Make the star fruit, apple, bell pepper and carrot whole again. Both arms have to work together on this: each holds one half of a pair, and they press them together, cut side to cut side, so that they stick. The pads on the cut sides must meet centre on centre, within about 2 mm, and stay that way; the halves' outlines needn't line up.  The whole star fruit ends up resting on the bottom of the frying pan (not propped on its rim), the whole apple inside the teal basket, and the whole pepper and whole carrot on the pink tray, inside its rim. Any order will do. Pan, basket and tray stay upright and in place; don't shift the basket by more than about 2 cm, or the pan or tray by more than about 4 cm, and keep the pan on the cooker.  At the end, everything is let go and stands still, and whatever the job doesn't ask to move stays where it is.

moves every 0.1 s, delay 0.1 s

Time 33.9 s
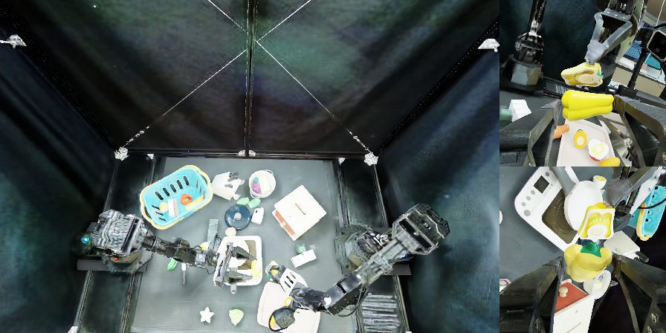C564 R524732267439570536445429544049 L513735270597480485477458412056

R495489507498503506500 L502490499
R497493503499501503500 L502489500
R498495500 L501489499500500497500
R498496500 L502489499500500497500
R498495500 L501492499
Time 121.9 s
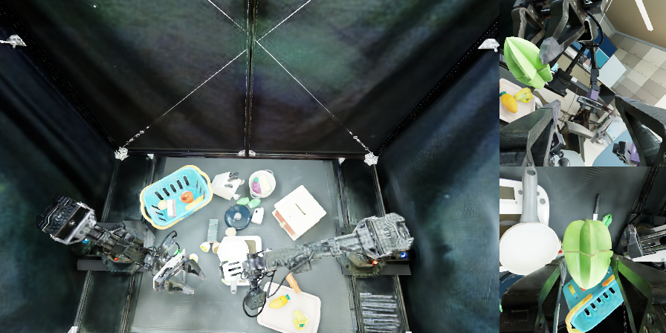C564 R490733270450586496416450479044 L470726256590476465459432439058

R510552547497529486500 L496506498
R509549541498525489500 L496506498
R508546535499521491500 L496506498
R506541524500513495500 L497504498
R504537516501507497500 L499502498
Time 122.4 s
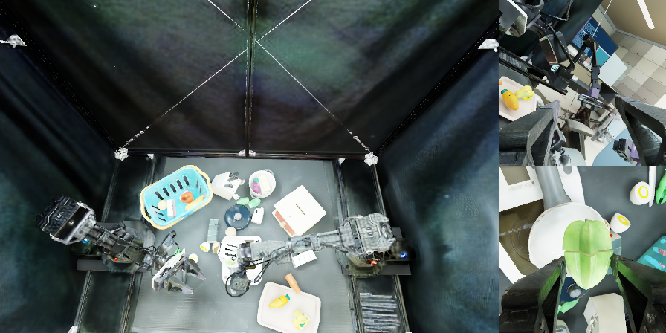C564 R493755284466594507407465514044 L469727256591478464459432439058

R503528510500503499500
R503521509
R502514508
R502511508
R502507508
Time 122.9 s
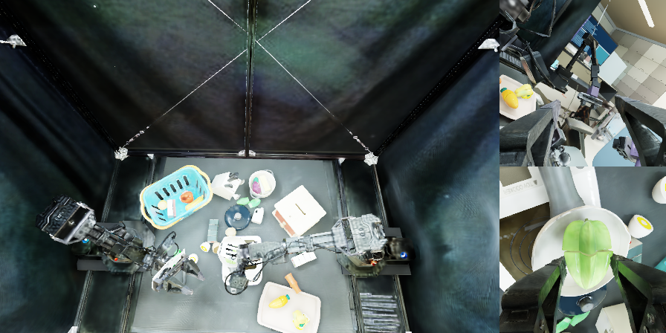C564 R493766285468594508407467517044 L469727256590478463459432439058

R502504508
R502500508
R502500508
R502500509501502500514
R502500508501502500514
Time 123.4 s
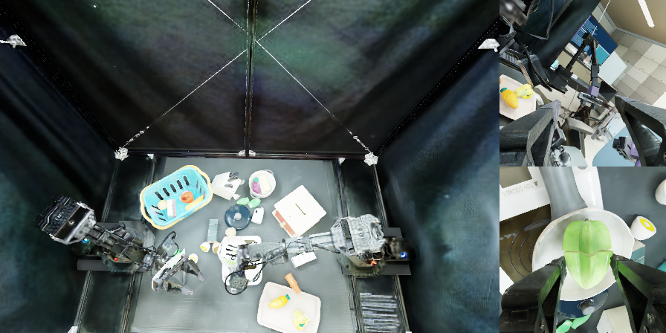C564 R493767286468594508407467517046 L469727256590478463459433439058

R501499506500501500510
R501498505
R500498503
hold
R500497499
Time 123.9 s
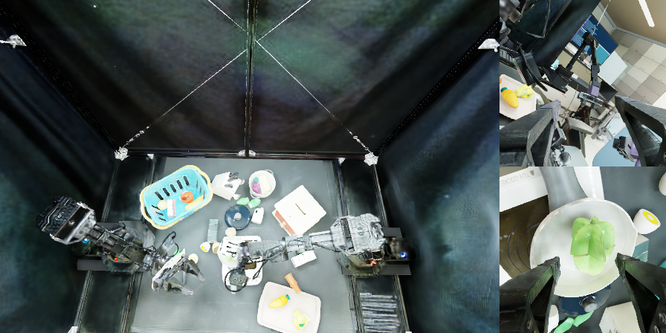C564 R493768288468594509407467518057 L469727256590478463459432439058

R500498499
R500498498
R499497499
R499497499
R499498499
R500498500
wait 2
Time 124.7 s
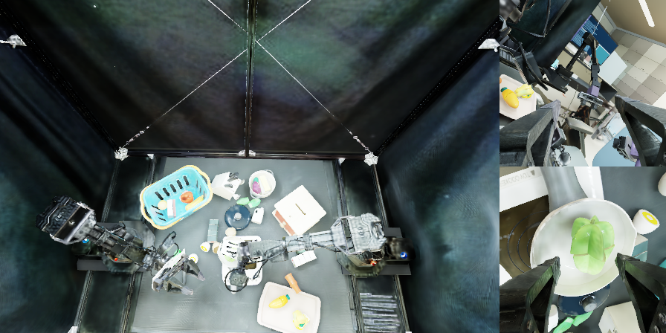C564 R493767288468594509407467518057 L469727256590478463459432439058

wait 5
R502494500
R504489499
R509474498
R513462497
R521456497
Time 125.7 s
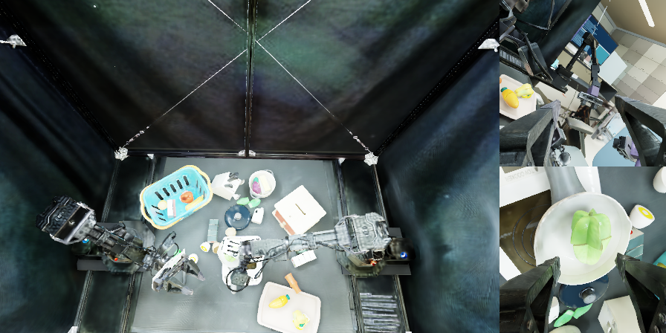C564 R495762288468594509407467518057 L469727256590478463459432439058

R526454496
R527463496
R525471497
R518483497
R512490498
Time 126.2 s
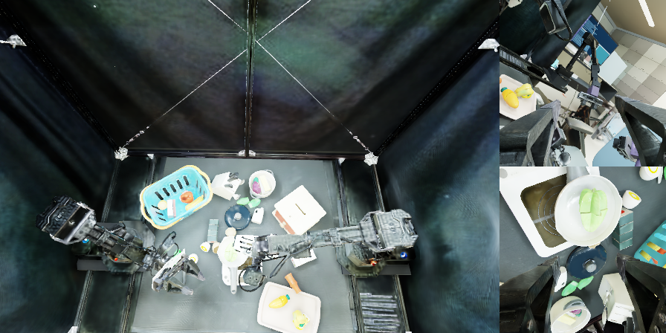C564 R505743288467594509408466519057 L469727256590478463459432439058

R506498498
R503502497
R501504498
R501505497
R500504497
R500504498
R501504498
R500504498
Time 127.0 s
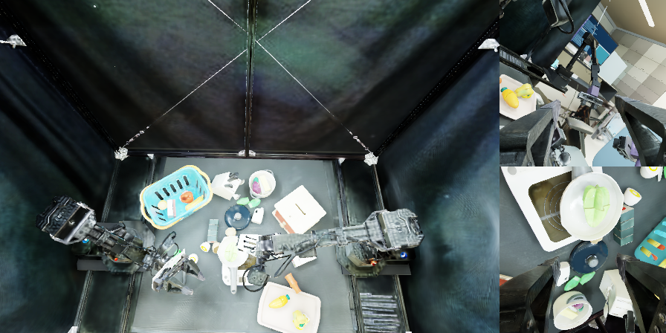C564 R508741288467594509408466518057 L469727256590478463459432439058

R500503498
R500503500
R500503501
R500503501
R500502501
hold
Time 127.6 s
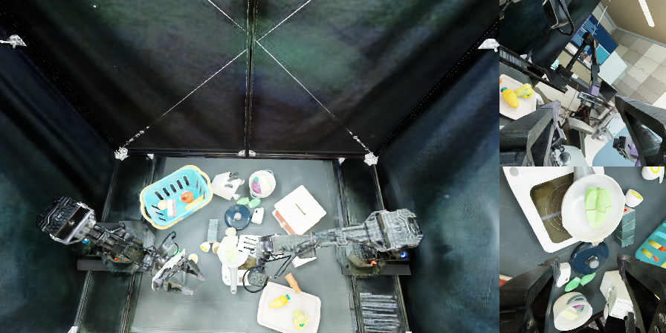C564 R508742287468594509407467518057 L469727256590478463459432439058

hold
hold
hold
hold
hold
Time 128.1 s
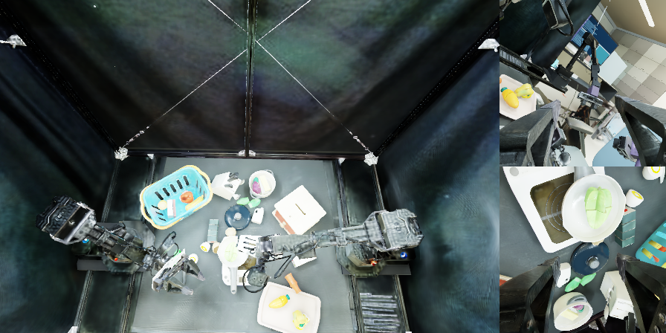C564 R508742287468594509407467518057 L469727256590478463459432439058

hold
hold
hold
hold
hold
